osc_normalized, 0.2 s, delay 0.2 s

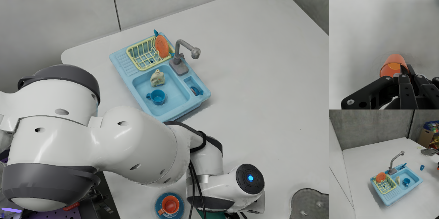R 562 -307 46, -4 0 -100, -10 99 1, 6. Camera 336 -362 984, 22 43 -87, 89 -45 0

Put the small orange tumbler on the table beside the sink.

[0.000, -0.001, 0.003, 0.003, 0.009, 0.002, 0.99]
